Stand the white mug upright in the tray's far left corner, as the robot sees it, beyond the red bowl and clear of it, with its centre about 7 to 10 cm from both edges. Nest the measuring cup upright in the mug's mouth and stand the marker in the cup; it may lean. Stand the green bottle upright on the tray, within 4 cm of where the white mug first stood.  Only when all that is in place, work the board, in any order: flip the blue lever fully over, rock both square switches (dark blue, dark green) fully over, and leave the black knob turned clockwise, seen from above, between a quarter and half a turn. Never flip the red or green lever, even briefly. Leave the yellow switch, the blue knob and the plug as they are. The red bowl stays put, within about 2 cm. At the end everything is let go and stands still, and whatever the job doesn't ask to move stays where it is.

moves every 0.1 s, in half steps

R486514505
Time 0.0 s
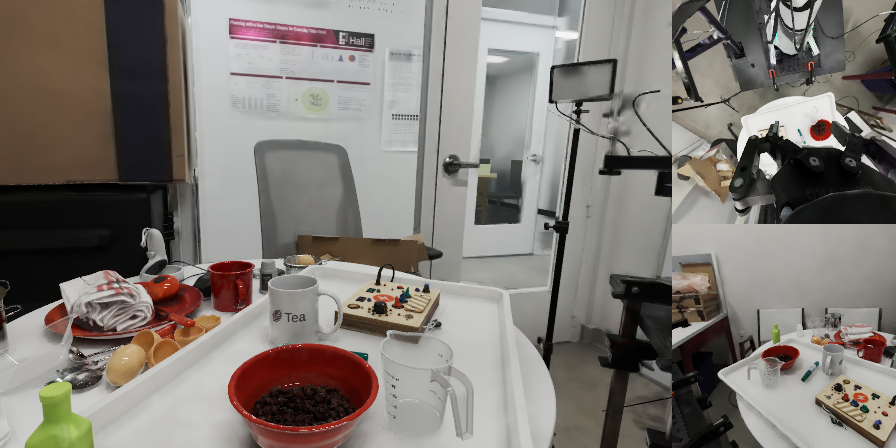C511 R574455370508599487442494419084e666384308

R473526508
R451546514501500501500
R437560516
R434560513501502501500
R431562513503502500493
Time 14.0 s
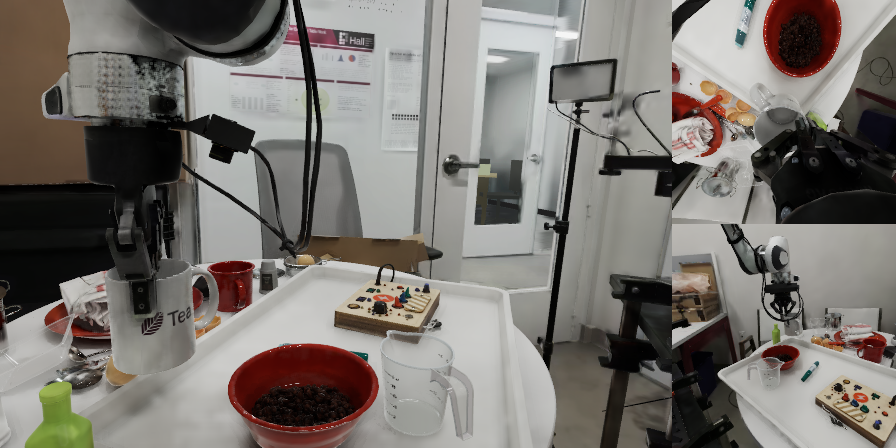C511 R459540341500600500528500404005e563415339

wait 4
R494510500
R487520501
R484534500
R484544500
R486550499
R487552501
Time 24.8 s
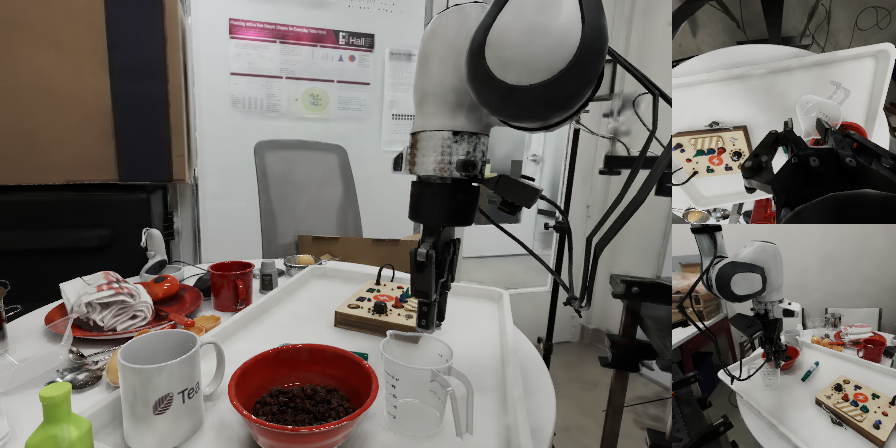C511 R533553363496600493452492413042e588391348

R491532502
R490528504
R488526505
R490524504
R490524504
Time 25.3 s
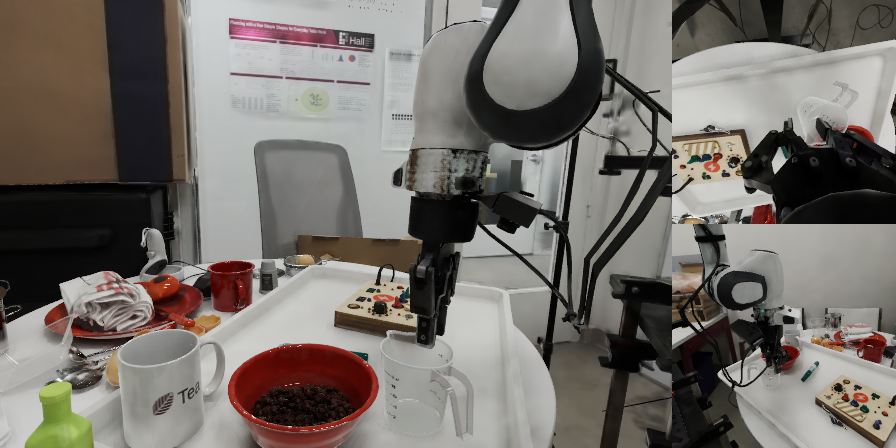C511 R533557363496600493452492413042e585394350

R490524504
R491524505
R491518505
R491512505
R490508504
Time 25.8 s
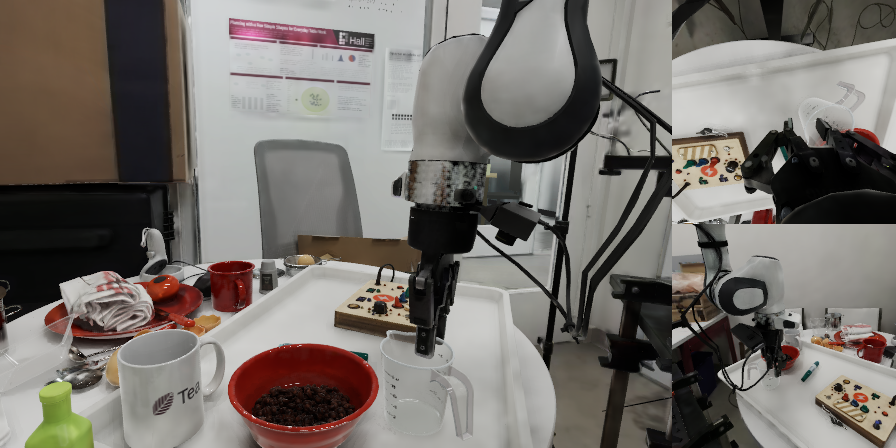C511 R533560363496600493452492413042e583397351

R490504504
R493504504499498501460
R497502503499498501460
R499502501500500500460
R500500500500500500470
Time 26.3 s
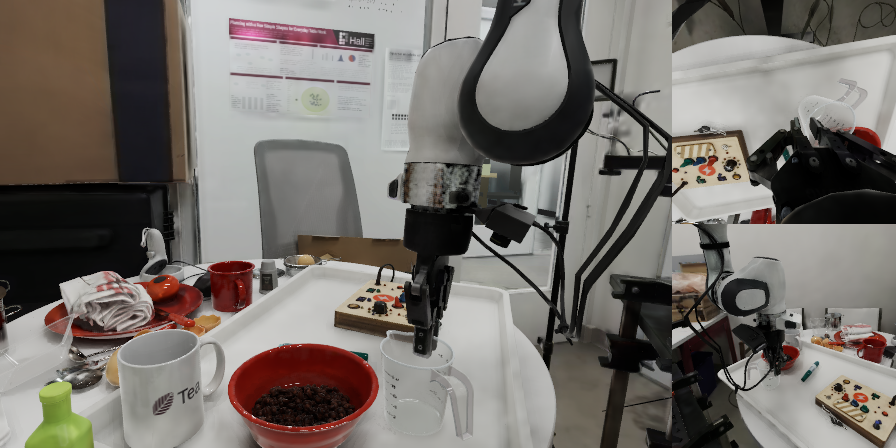C511 R532561364496600493452492413016e582397352

R500500500500500500479
R501500499500500500489
hold
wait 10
R504480499
R509462498
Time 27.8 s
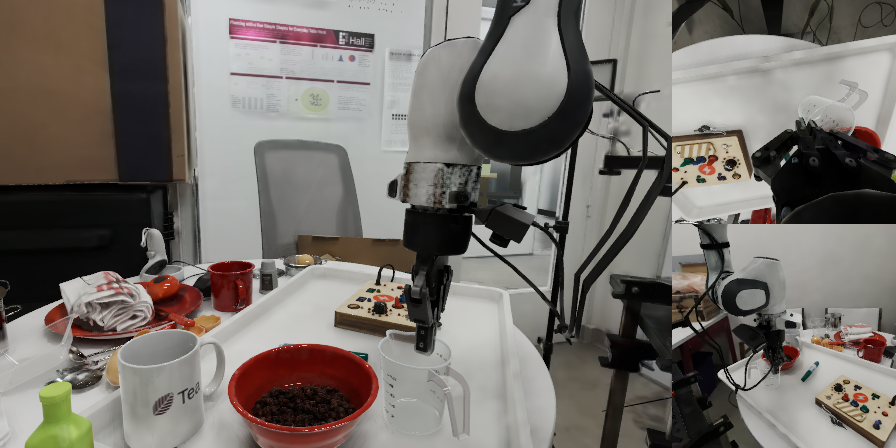C511 R532560364496600493452492413004e583397351

R506424498
R503390497
R490356495
R479336492
R458334486
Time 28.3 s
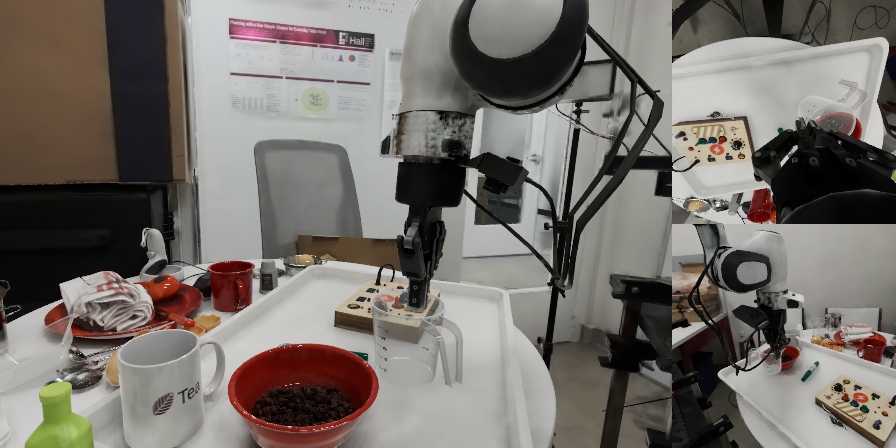C511 R529547365496600493453492412004e591389347

R444342482
R429374480
R420402482
R419428484
R413450486
